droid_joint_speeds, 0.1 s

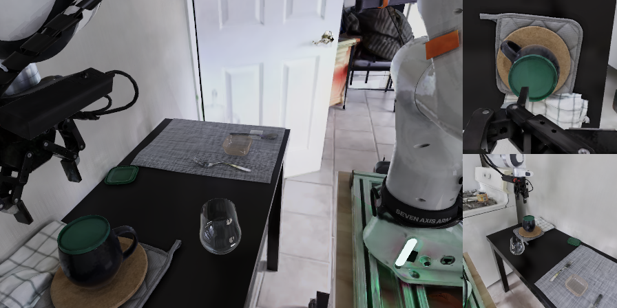R joints 17 11 10 -112 -3 122 29, 533 266 256, -1 0 -100, 1 100 0, 88. Camera 171 507 542, 28 -79 -54, -95 -30 -5

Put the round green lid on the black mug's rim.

[-0.01, 0.00, 0.01, -0.01, 0.00, 0.01, 0.00, 0.01]
